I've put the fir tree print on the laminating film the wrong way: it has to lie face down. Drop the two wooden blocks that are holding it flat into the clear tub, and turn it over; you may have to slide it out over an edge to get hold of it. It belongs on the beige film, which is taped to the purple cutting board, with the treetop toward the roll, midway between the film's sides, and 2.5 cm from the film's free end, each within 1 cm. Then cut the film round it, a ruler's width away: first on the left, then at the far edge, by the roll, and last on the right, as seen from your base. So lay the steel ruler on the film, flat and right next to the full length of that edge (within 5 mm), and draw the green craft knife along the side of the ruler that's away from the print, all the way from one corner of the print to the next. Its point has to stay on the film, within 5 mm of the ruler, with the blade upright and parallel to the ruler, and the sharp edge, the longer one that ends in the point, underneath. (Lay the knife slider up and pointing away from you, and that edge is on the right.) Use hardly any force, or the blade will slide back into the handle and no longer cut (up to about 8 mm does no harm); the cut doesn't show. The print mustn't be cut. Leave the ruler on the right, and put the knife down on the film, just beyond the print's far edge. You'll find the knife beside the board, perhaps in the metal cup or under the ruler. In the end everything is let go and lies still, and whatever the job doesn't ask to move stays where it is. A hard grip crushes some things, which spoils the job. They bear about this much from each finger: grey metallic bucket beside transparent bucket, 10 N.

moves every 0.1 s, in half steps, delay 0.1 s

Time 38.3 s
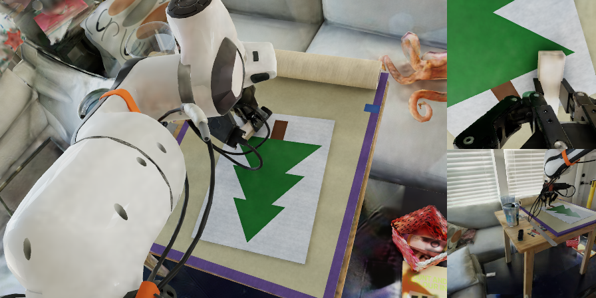C556 R479672378510599509427501568024e456578257

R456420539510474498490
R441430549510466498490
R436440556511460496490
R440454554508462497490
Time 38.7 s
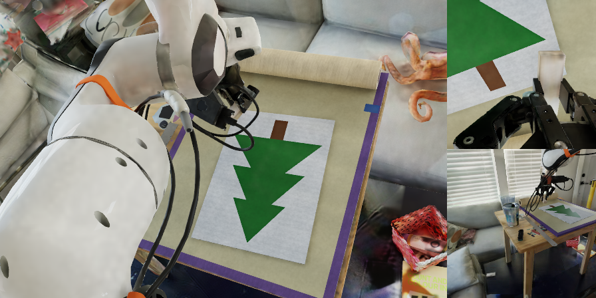C556 R472661383509598515420499560024e455577256

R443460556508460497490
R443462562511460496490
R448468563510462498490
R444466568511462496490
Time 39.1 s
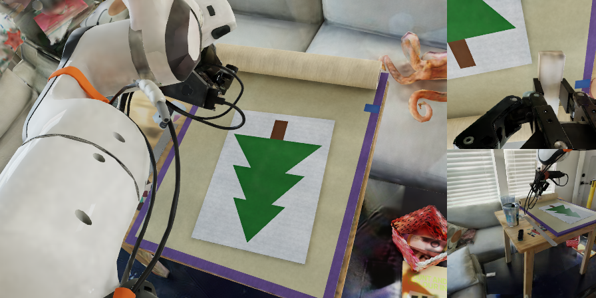C556 R463652391508597522410498543024e454578257

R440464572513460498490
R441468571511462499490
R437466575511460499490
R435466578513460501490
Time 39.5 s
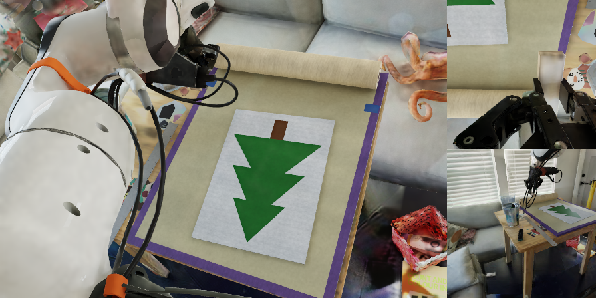C556 R455646398507596528404499527024e452580260

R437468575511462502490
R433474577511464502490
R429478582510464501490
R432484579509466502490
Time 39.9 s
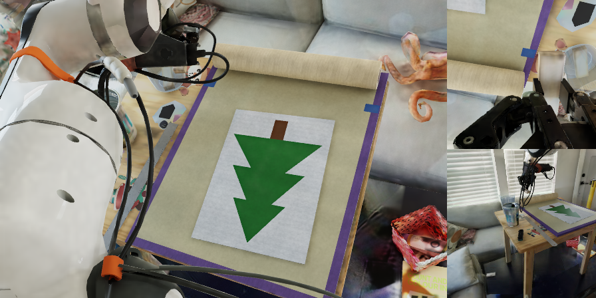C556 R447641405504594533401500513024e450582264

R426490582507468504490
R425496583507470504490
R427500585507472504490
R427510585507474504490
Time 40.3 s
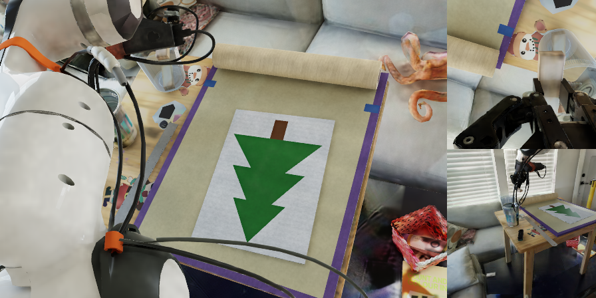C556 R436638415500593537400501498024e448588272

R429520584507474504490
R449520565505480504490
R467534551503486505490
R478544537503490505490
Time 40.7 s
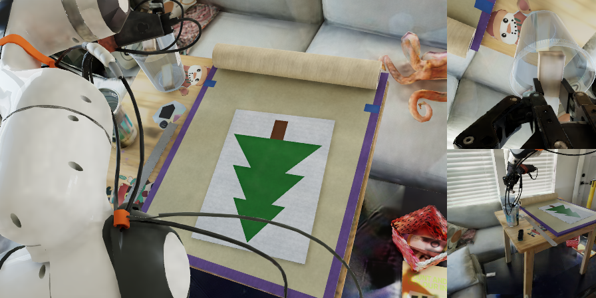C556 R428640423498592539401502490024e445595279

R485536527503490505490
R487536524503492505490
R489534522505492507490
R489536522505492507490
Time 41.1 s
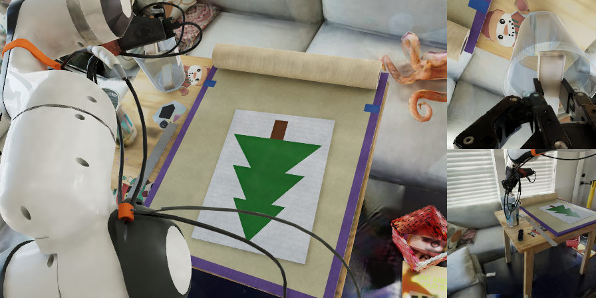C556 R427645424498593537401503489024e445598281

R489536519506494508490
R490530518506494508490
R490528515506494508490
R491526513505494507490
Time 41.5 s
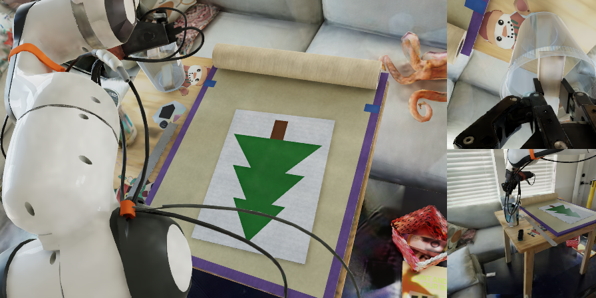C556 R427649425498593538401503489024e445598281

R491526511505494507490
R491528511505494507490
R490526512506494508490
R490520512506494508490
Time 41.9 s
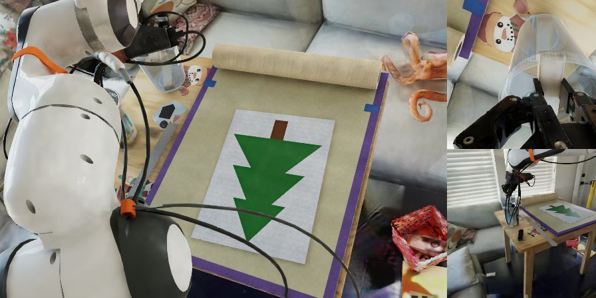C556 R427651425498593537401503489024e445598281

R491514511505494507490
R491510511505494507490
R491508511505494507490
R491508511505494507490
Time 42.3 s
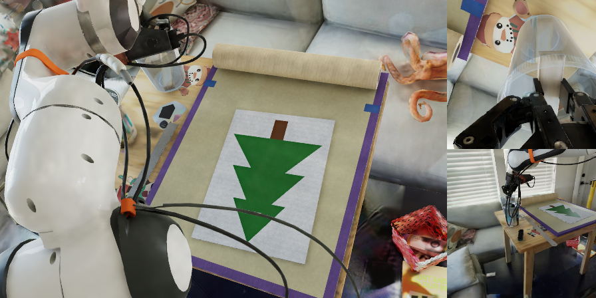C556 R427652425498593538401503488024e445598281

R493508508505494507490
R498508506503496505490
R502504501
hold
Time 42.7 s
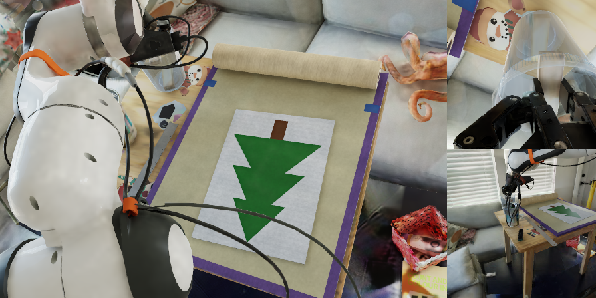C556 R426654426494592540401500486024e445598282

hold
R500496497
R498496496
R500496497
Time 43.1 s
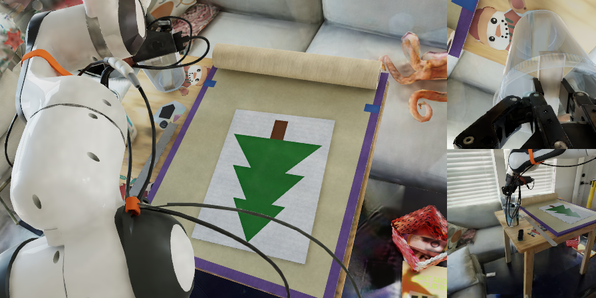C556 R426654426494592540401500486024e445598282

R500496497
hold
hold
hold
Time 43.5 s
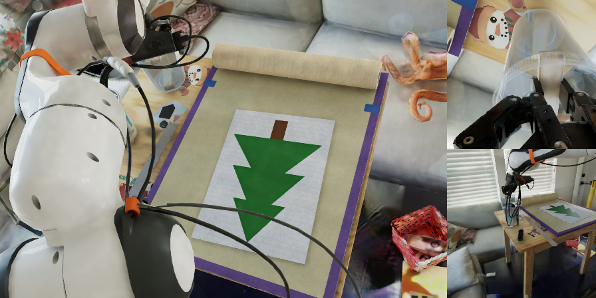C556 R426653426494591540401499486024e445598281

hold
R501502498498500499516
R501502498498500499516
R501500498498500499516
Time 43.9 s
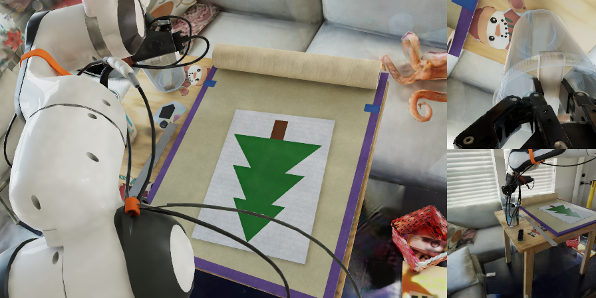C556 R426653426494591540401499486027e445598281

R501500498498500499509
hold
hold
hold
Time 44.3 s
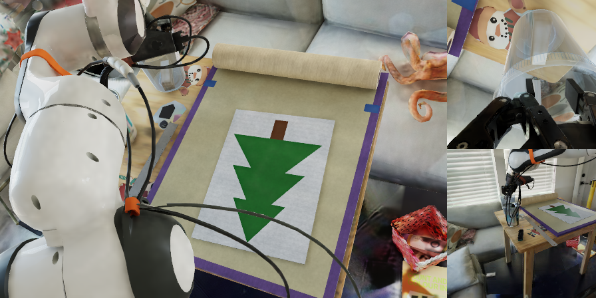C556 R426653426494591540401499486040e445598281

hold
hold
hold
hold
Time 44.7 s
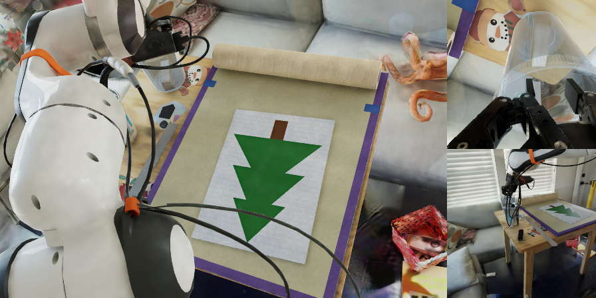C556 R426654426494592539401499486040e445598281

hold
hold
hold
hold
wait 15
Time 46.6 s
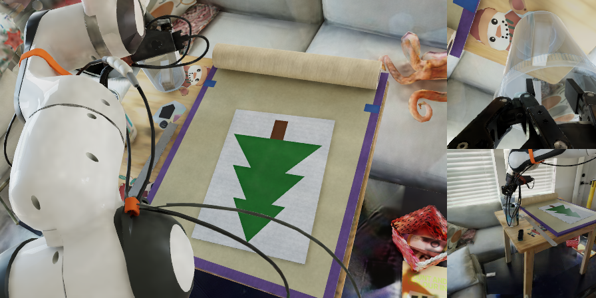C556 R426653426494592539401500485040e445598281

R501476496
R501450490
R504426471
R507408456
R510424427
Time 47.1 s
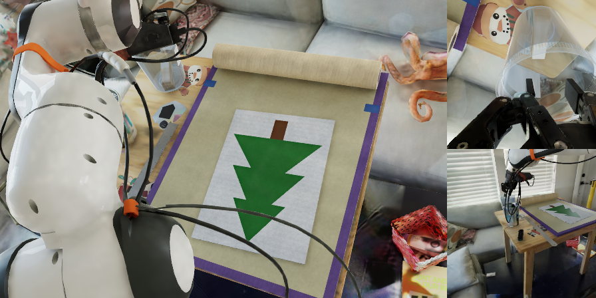C556 R426646425494591540401500485040e446596280

R513444406499502502500
R514470396
R517496383493512505500
R520510380493518508500
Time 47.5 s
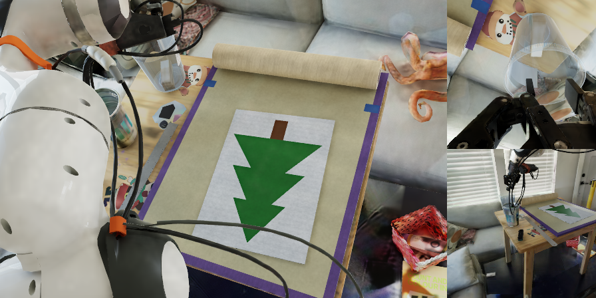C556 R428637415495592539401500486040e447589272

R522522392491532513500
R522528405490540518500
R523530419490548521500
R519532429489550522500
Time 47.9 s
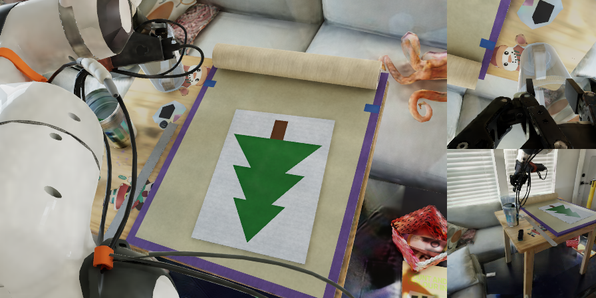C556 R431639405495594534400495500040e449582264

R517530435487552524500
R513528437486552525500
R511528435485552527500
R509526431484552528500
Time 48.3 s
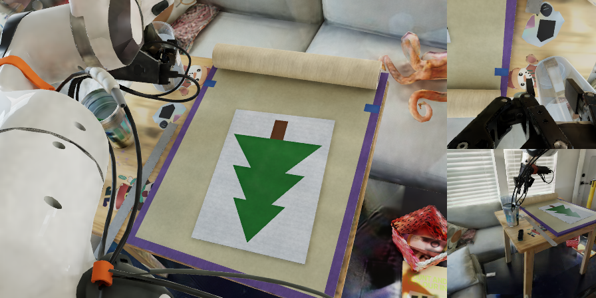C556 R436644399496595530404488525040e450580260

R508526430484552528500
R508524430484554528500
R508524430484554528500
R508524430482554530500
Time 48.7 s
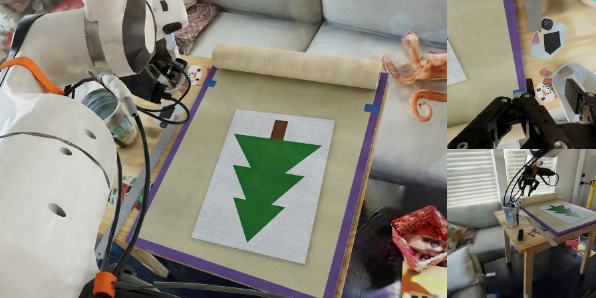C556 R439647393493597524415481550040e451578258

R509526428482552530500
R511526430482552530500
R511526430484554528500
R509524431484554528500
